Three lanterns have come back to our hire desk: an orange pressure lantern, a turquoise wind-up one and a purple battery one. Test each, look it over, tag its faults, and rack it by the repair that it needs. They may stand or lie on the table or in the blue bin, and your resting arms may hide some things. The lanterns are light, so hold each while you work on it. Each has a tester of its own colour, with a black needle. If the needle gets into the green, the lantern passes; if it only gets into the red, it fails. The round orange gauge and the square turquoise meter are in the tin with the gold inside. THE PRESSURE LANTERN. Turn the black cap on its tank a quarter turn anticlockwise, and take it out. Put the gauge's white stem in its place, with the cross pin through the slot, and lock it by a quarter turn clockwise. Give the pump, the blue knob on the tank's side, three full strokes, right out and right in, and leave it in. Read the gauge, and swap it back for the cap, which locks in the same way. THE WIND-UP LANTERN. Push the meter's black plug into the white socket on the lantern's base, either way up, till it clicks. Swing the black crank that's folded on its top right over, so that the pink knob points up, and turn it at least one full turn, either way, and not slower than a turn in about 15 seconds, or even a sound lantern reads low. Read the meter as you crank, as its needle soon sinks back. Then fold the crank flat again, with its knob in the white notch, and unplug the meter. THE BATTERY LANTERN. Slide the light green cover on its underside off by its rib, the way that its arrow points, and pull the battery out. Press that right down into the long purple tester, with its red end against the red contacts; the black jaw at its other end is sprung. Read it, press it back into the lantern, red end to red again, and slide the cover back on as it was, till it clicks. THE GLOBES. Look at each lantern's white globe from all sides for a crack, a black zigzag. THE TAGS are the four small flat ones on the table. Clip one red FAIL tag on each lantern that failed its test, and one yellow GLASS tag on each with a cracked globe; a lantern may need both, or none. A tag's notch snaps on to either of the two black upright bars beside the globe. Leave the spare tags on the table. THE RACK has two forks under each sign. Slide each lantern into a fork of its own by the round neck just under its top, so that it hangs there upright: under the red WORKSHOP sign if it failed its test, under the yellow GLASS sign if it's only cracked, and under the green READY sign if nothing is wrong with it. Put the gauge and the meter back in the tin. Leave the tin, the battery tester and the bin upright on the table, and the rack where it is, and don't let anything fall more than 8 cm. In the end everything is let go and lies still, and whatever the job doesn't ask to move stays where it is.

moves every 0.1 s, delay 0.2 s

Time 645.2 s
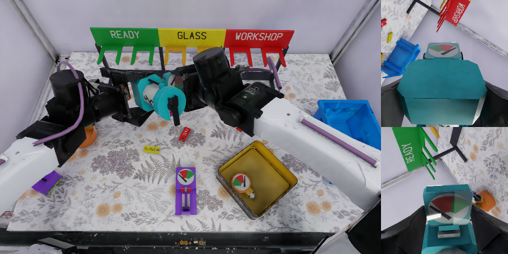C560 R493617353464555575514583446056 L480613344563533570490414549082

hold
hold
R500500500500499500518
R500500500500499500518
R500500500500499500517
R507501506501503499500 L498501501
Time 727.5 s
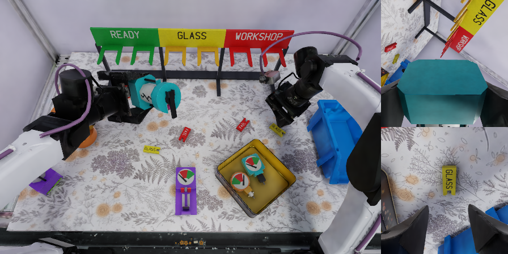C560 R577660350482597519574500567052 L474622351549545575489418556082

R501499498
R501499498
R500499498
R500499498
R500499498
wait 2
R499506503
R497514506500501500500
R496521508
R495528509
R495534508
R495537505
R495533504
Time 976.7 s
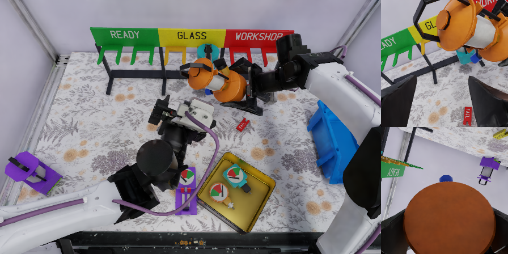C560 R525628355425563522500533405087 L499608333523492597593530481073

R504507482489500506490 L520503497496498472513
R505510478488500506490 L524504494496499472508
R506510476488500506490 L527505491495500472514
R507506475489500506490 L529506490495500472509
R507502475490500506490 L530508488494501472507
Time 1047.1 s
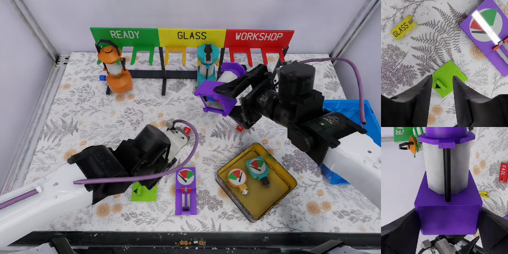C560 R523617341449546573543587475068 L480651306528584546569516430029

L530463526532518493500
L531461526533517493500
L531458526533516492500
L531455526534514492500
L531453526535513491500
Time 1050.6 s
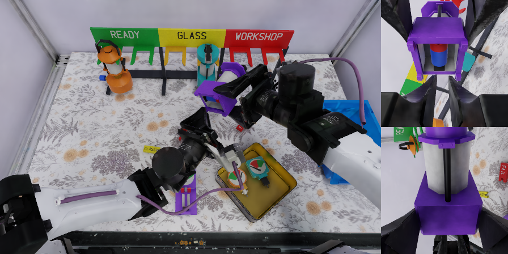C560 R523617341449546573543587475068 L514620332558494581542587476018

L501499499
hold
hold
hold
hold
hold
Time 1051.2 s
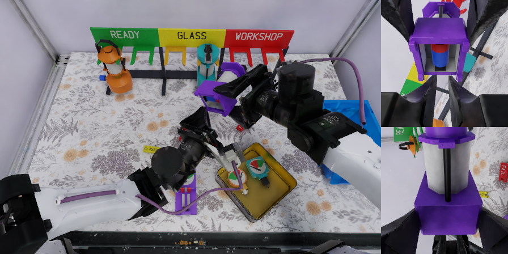C560 R523617341449546573543587475068 L514620332558493581543587476018

hold
L503498503500499501500
L505496506
L507495508500498501500
L505501507
L504508507499498503500
L503514509498498504500
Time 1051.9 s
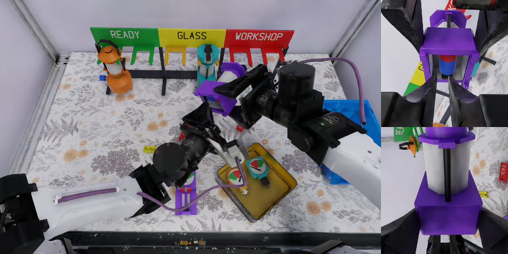C560 R523617341449546573543587475068 L516615333558491581545587478018

L504516511498498504500
L506518512497498504500
L506519510497499505500
L505520506497499505500
L504519504497499505500
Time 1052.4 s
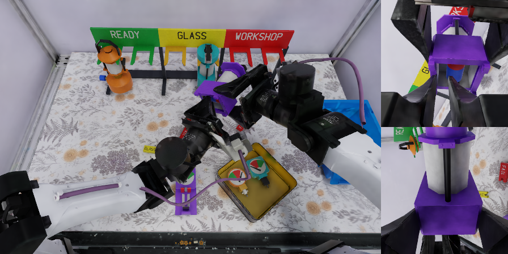C560 R523617341449546573543587475068 L517613335557489581546586479018

L503519504498499504500
L503519504498499504500
L503519504498499504513
R498499499 L503517503498500504513
R497499498 L501512502498500503510
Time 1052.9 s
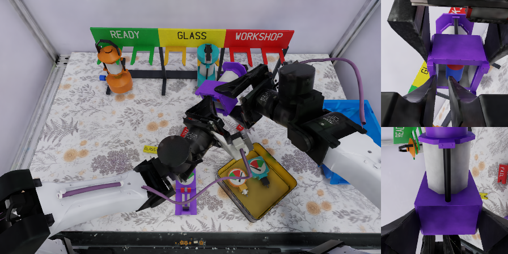C560 R523617341450546574543587475068 L517614336557490581545587479019

R497499498 L500505501
hold
L499497499
R502500502 L499497499
R502500502 L499497499
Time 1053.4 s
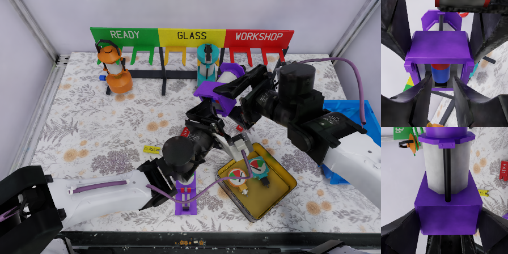C560 R522617340448546572542587475068 L518619337557494582542588477030

R502500502 L499497499
R502500502 L500497499
R502500502 L500497499
R501500502 L499497499
L499497499
L499497499
L499497499
L499497499
L499497499
L499497500
hold
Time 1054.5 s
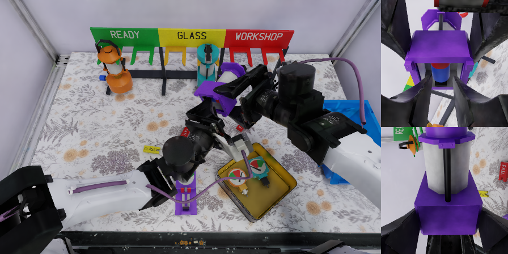C560 R523617340448546572543587475068 L518619337557494582542588477030

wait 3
L503502503
L505502505
L507502507
L508502509
L510504510
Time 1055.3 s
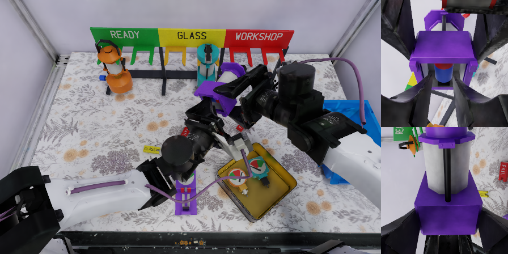C560 R522617340448546572543587475068 L518617337557493582542588477030

L511507511
L510507511
L507508508
R500502499 L505507506
R500502499 L505507505
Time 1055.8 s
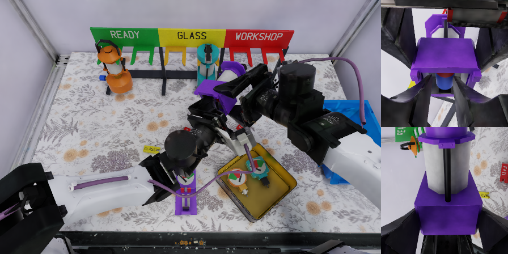C560 R523616341449545573542587476068 L520616339558493581543587477030

R501502499 L505507505
R501502499 L505507505
R500502499 L504507504
L502506502
L501503500
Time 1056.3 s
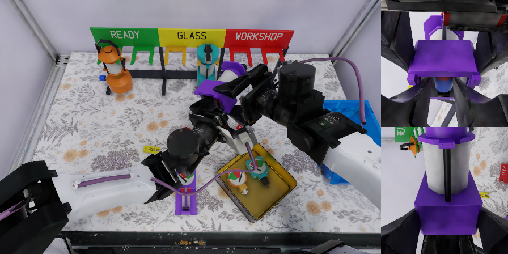C560 R523617341449545573542587475068 L521617340558494581542588477030

hold
hold
hold
L500499500500499499470
L500499500500499500470
L500500500499499500476
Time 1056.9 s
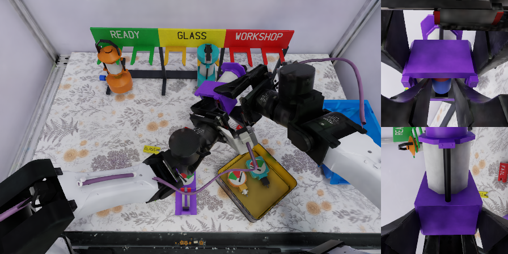C560 R523617341449546573543587475068 L521618341558494582542588477028

L500500500500499500476
L500500500500500500476
R501498502 L500500500499500500490
R503497504501502500490 L499501500
R504497505
R505496506502503500490 L499501499
R506496507502504500490
R506496508502504500490 L499502499498500501490
R507495508502504500490 L499502499
R507495509502504500490 L499502499
R507495509502504500490 L498502499
R506494508503504500490 L498502499
R504495507502503500490 L495502494
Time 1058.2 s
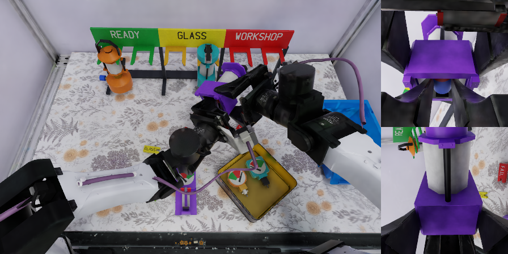C560 R523617341449546573543587475068 L521618341557494582542587476025

R503495505502502500490 L492502488
R502495504 L488502484
R502496504501501500490 L485503480
R503497504 L484502480
R503497504 L486502481
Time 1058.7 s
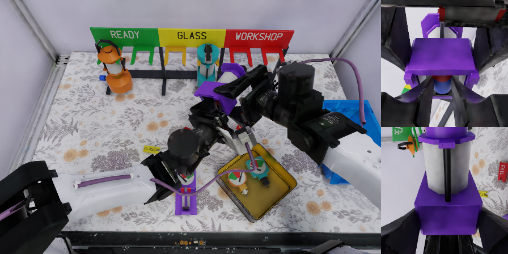C560 R523617340449546572543587475068 L520618339558496582542587475025

R503497504501502500490 L488502483
R504497505 L491502487
R503497504 L491502489
R503498503 L492500488
R503498503500502500490 L491500486
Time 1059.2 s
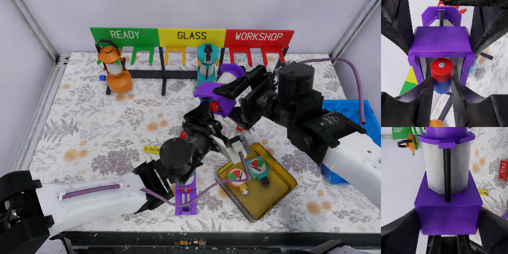C560 R522617340448546572543587475068 L516619335557497582541587475025

R502498502 L491498485
R502498502 L494497487502501498490
R502498502 L496497489502502498490
R502498502 L497497492502502498490
R502498502 L498497492502502498490
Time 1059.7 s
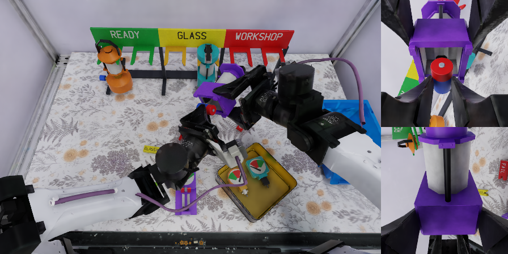C560 R522617340448546572543587475068 L514619333556497583541588475025

R502498502 L498496492503501498490
R502498502 L498496493503501498490
R502498502 L499495494503501498490
R502498502 L499493496503501498490
R501498502 L500493498
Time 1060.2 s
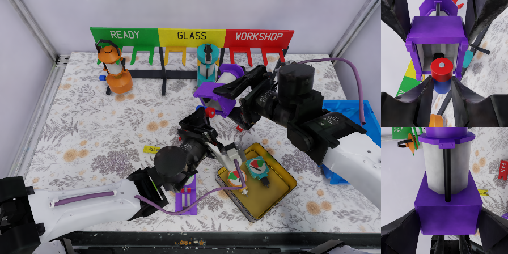C560 R522617340448546572543587475068 L514621331557498582541587474025

R501498501 L500496499
R501498501
L500502500
L500504500
L500504500
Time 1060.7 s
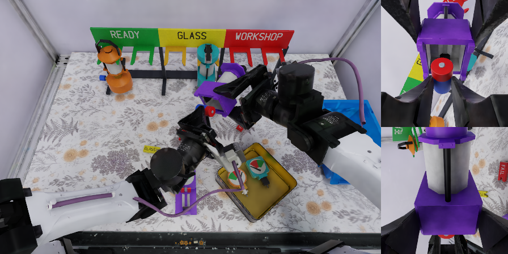C560 R522617340449546572543587475068 L513618331557493582544587476025

L500503500
L501503500
L501503500
L501503500
L500503501
L500502501
L497505494495501501490
L493508487492502500490
L491513482484503499490
L492514481478504496490
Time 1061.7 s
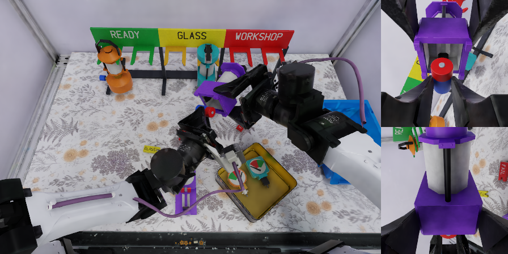C560 R522617340449546572543587475068 L513619330557495582542587475025

L494517483473504496490
L496524483470504496490
L499527483468503497490
L501524483468502497490
L502518484468500496490
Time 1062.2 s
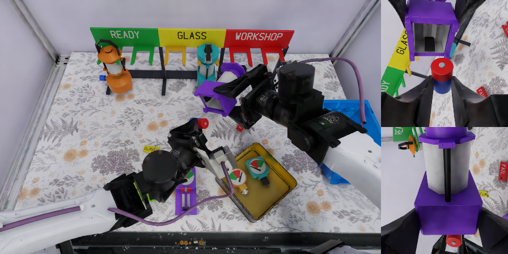C560 R522617340449546572543587475068 L509623323560512579544578455025

L501514483469498495490
L499514483469496495490
L497515483469494495490
L496514483469492496490
L495513483469491496490
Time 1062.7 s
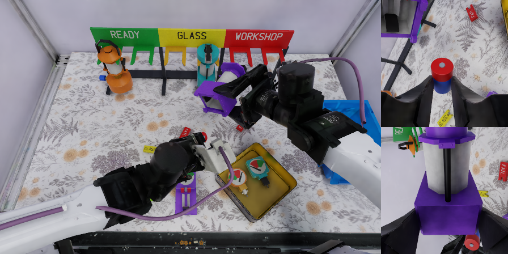C560 R522617340449546572543587475068 L508631318559538571546557432025

L495512484470489497490
L495515484469488498490
L494519484469487499490
L494523484469486500490
L492523485470484501490
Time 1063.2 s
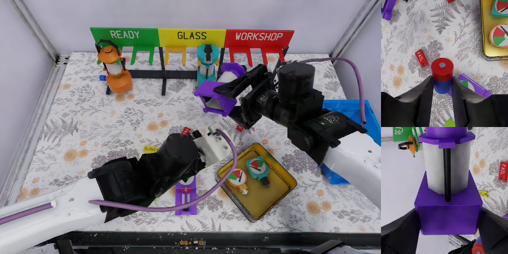C560 R522617340449546572543587475068 L508634311555557562554532422025

L492521485471483502490
L492518486472482502490
L492517486472481502490
L491517485472480503490
L491517485473479504490
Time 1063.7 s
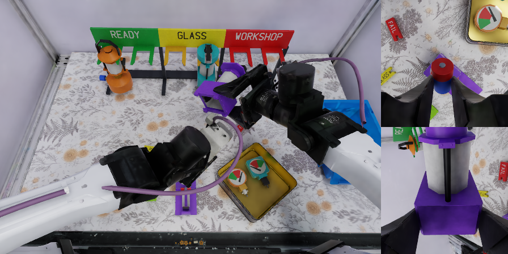C560 R522617340449546572543587475068 L506641305544575549567509426025

L491516484474478505490
L490516484475478505490
L489515484475477506490
L489515485476476506490
L490514485476475507490
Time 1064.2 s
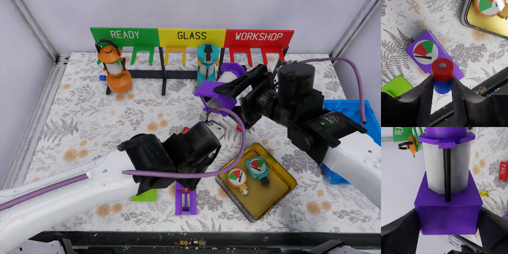C560 R522617340449546572543587475068 L505646300532588535581494441025

L490514484477475508490
L489513484477475509490
L489513484478474510490
L488513483479474511490
L488513483479473512490
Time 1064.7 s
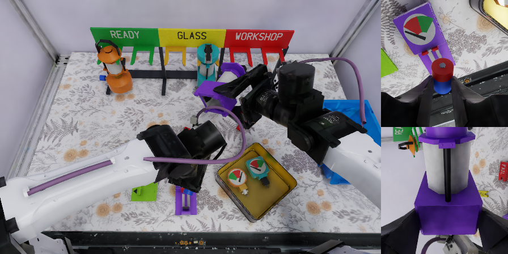C560 R522617340449546572543587475068 L503652295519596520593489465025

L488514485483478510490
L489514489486483509490
L490512493490487507490
L491512494491490506490
L490513494492491506490
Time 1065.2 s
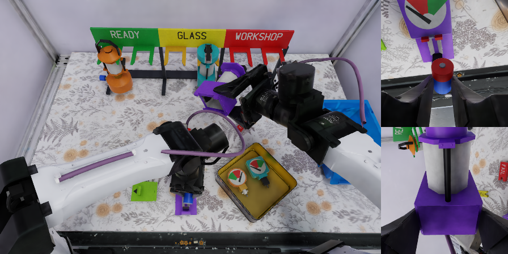C560 R522617340449546572543587475068 L502656291508599508599493488025

L489514494492492507490
L489516494492492507490
L488517494492493507490
L488515494492494507490
L489512495493495506490
